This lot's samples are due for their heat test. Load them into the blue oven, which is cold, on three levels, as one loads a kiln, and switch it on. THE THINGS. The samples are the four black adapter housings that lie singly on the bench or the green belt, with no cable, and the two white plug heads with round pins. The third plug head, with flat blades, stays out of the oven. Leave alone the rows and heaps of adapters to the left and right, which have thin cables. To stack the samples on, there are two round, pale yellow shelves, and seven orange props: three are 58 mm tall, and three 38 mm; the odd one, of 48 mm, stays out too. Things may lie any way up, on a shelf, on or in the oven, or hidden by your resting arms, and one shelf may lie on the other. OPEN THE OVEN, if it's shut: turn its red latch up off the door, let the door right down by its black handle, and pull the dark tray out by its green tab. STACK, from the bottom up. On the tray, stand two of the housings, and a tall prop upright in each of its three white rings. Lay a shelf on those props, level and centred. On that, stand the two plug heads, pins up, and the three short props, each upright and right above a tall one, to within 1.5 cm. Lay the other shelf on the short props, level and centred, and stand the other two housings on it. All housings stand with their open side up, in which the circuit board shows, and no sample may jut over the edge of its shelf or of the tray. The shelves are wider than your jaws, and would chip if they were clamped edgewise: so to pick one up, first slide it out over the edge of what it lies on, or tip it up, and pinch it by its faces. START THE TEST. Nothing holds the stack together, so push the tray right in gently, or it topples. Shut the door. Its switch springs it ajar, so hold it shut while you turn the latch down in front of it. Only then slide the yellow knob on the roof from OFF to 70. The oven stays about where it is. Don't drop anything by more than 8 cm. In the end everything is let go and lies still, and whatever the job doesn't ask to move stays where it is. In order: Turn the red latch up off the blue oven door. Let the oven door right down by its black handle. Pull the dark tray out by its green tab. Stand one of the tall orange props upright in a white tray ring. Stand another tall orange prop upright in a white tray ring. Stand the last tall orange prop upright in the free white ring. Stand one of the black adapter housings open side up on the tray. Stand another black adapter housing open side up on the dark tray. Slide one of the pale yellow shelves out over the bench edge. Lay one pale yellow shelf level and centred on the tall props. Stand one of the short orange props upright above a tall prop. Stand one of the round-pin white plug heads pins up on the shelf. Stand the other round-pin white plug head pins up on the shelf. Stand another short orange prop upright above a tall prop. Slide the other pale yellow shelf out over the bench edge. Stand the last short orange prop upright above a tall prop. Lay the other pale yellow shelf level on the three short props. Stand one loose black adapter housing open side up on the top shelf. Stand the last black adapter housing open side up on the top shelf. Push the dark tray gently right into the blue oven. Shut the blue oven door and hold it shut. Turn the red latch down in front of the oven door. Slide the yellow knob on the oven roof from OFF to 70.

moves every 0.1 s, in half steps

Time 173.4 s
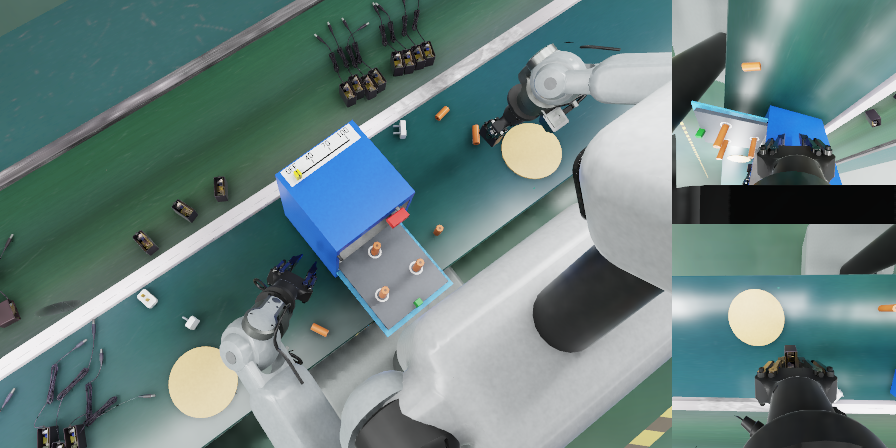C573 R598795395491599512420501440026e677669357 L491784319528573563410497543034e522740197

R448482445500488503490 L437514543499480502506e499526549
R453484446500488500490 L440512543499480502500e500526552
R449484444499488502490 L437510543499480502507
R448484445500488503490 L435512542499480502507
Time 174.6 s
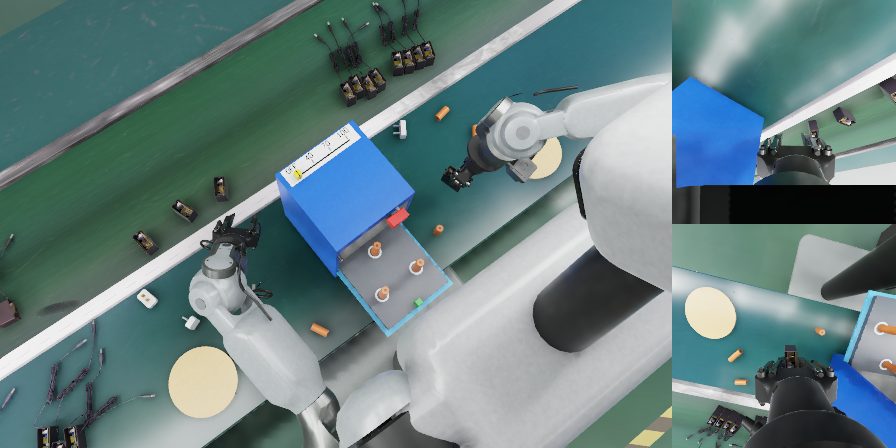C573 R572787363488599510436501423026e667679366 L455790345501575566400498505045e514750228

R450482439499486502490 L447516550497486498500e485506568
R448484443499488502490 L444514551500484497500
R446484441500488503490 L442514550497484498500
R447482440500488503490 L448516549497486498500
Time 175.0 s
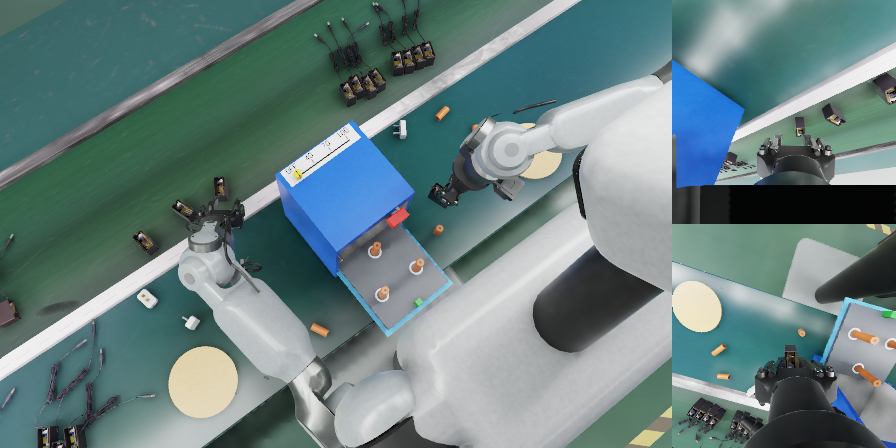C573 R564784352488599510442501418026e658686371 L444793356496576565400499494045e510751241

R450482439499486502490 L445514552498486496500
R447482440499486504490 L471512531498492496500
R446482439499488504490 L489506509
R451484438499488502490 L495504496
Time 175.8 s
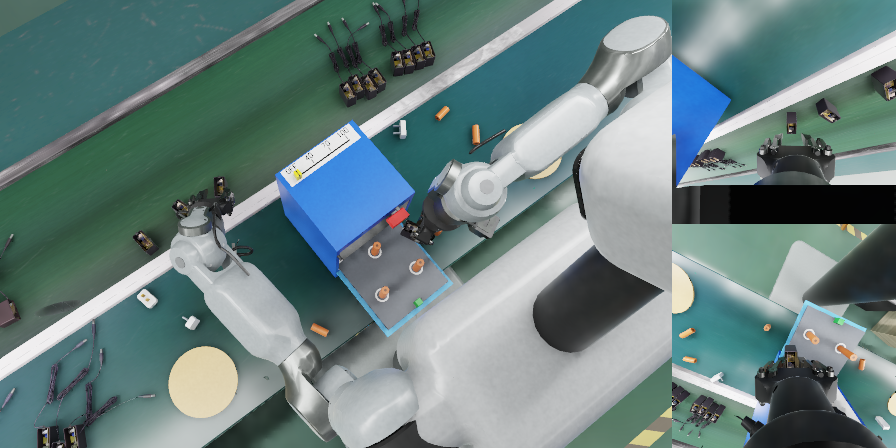C573 R547779330485599507455500411026e631695381 L439794361494577564401501490045e507750247

R476506478500494503490e451486517
R484520488e458478517
R488520496
R488516496500496500490
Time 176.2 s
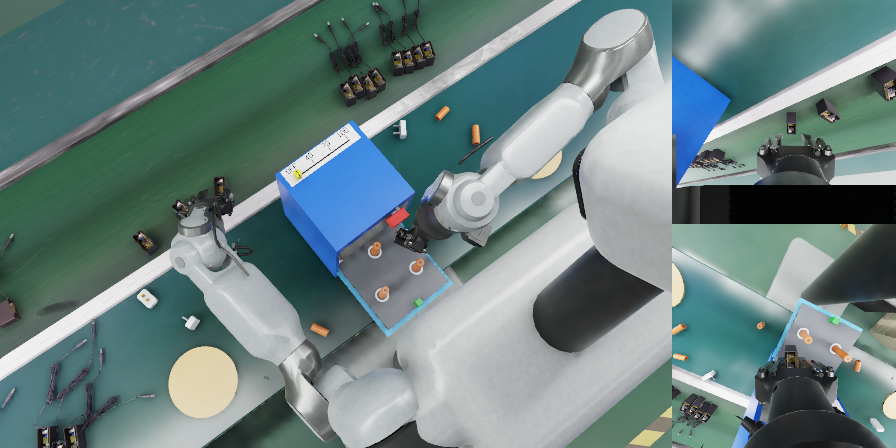C573 R544782327485599507457500410026e623694383 L439795361494577564401501490045e506750247

R491514496e474484508
R492512497e470478511
R490510500
R491510499
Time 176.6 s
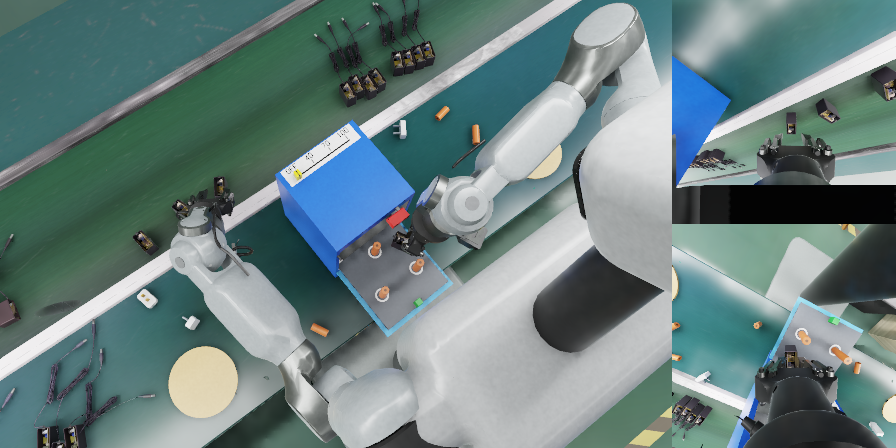C573 R543785326485599507458500409026e620692384 L439795361494577564401501489045e506750247

R492510497
R496506495e478484506
R498504496e483482507
R496498505
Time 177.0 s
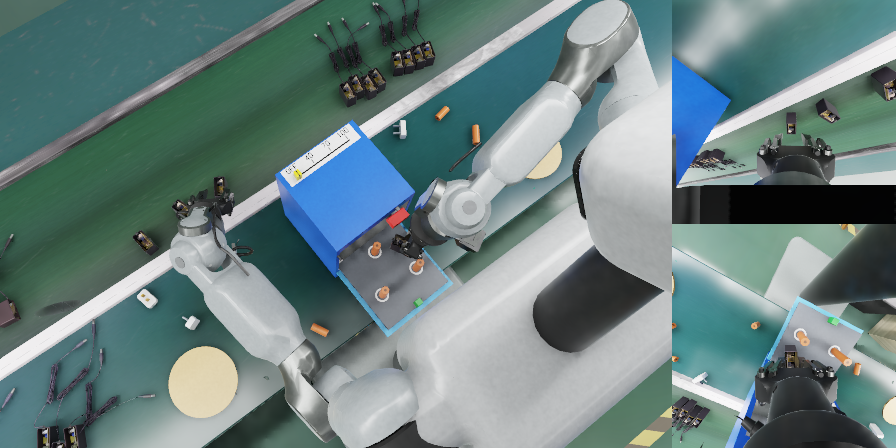C573 R543786326485599506458499409026e617690385 L439795361494577564401501489045e506750247

R496498505
R496498502
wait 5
R500506500
R502512501
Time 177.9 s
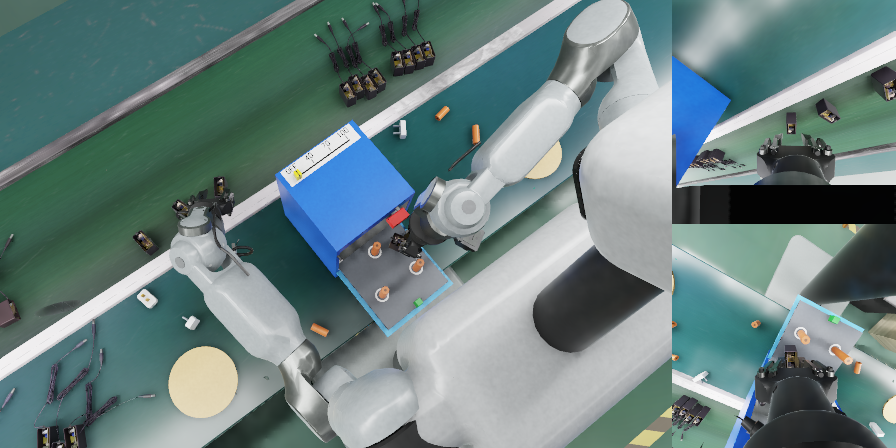C573 R542786326485599507458500409026e617690385 L439795361494577564401501489045e506750247

R503514500
R505514496e484486506
R504514498e480480508
R502506504503498500514
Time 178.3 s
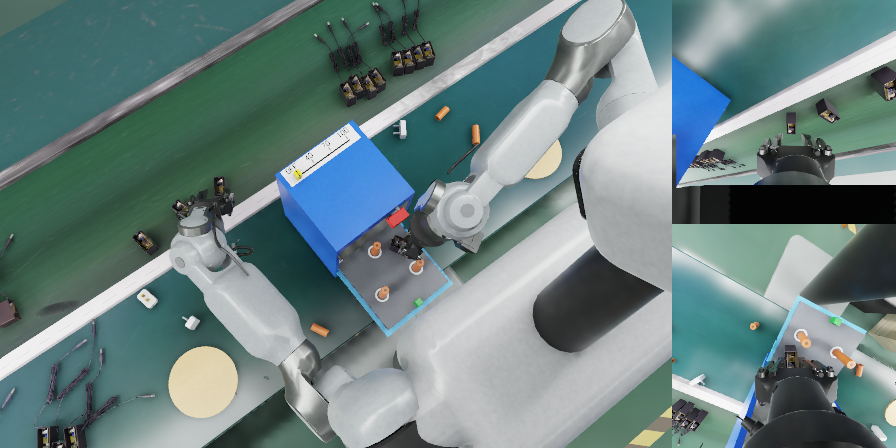C573 R543789326485599506458499409026e615688386 L439795361494577564401501489045e506750247

R500502503503498500511
R500500500500498500509
hold
hold
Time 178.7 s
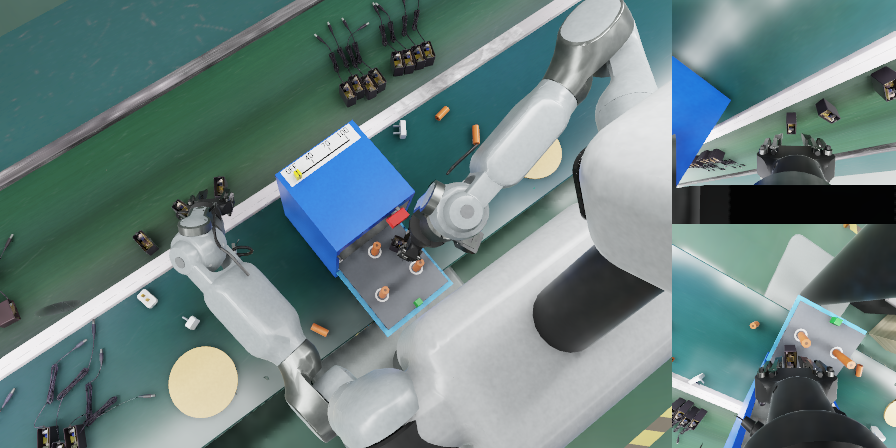C573 R543789326484599506458499409036e614688386 L439795361494577564401501489045e506750247

hold
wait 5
R503478500 L500520510500498500500
R506456499 L499542522
R501464498 L504532518501498498500
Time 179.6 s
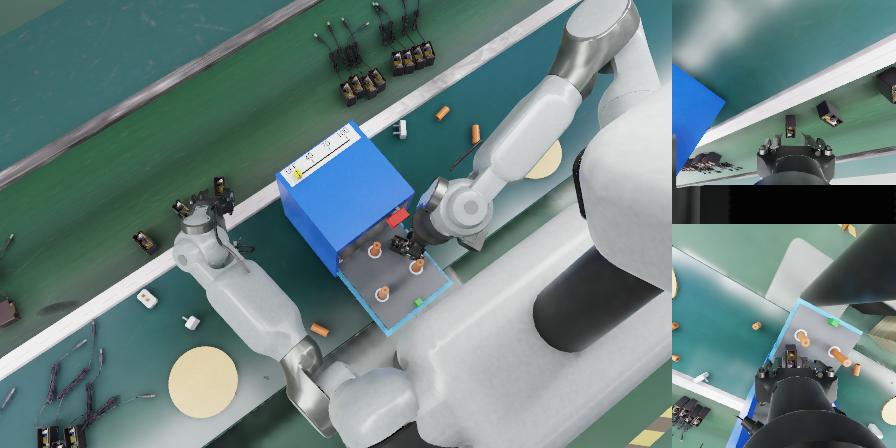C573 R544784326485599506458499409036e615685387 L438799363493577563401500488045e507750249

R501468498e487464508 L502520511
R504466498e483456510 L499516512
R501462498 L501518513
R501468498 L502514511
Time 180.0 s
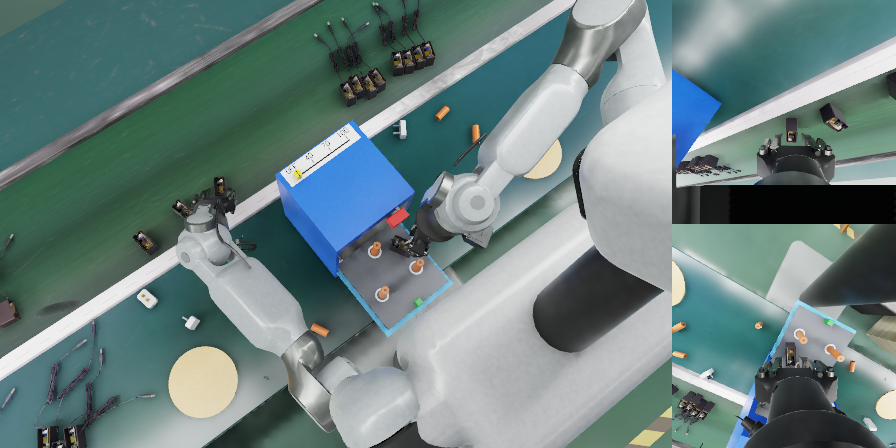C573 R545778325485599506459499409036e614678388 L438803365493577563401500488045e508750251

R501474498 L500510510
R500478500e482462504 L500508507
R500488500e476460505 L501504506e494500495
R499494502 L500506507e492500497
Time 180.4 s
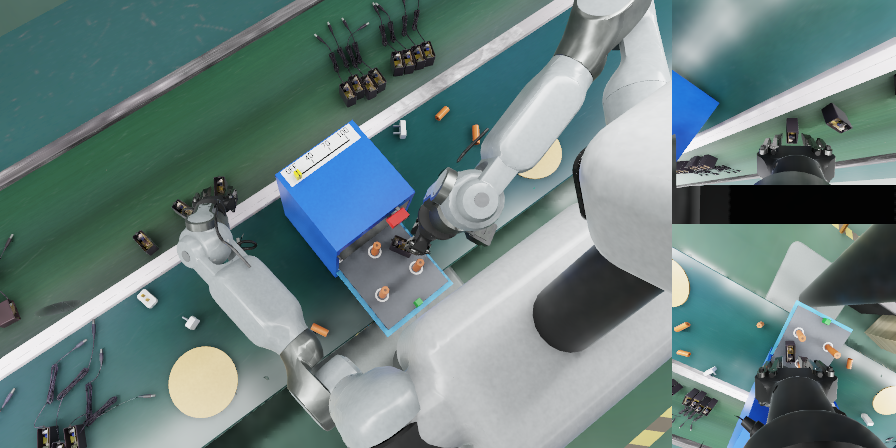C573 R545775326485599507458500409036e612673389 L438805366493577564401501488045e507750251

L499512504
R501500496 L500512507
R501500496e479476502 L500510510
R501500496e479476502 L501506508500500500469
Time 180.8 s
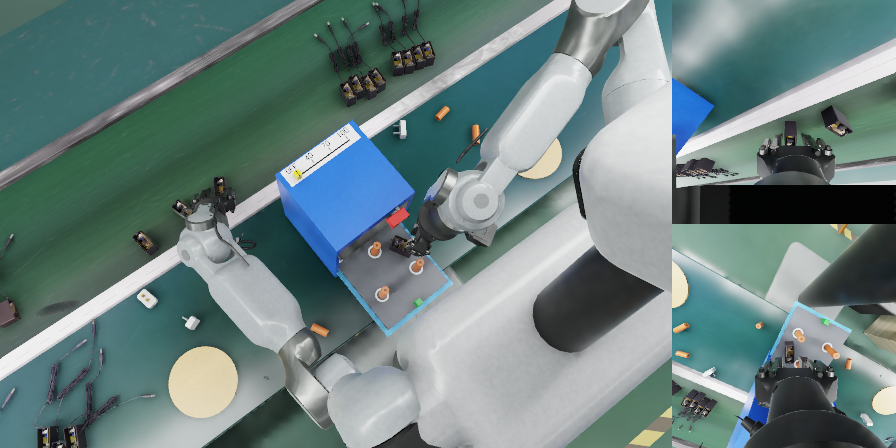C573 R545775325485599506458499409036e611671389 L437807367492577563401500487041e506749252

L505502506500500500469
L504498505502500501478
L502498504500500500489
L505498504500500500489
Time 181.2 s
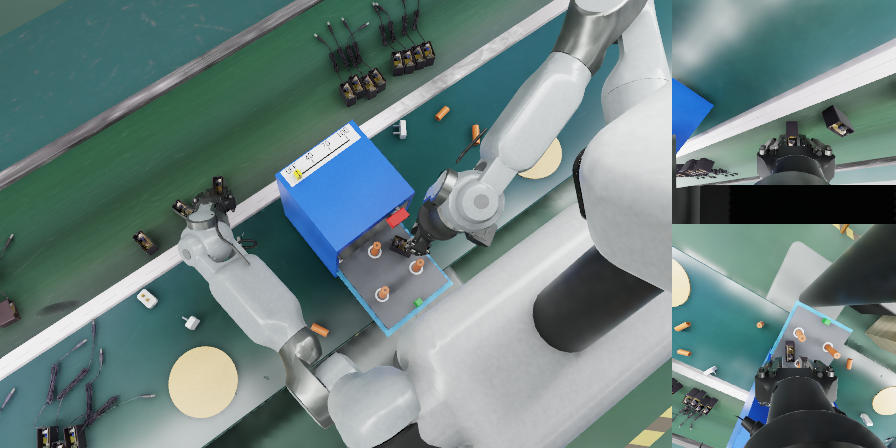C573 R545775325485599507459500409036e610670389 L438807367492577563401500487026e506749252

L503498502500500500489
L503498502
hold
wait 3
R519508521500500497500 L500490500
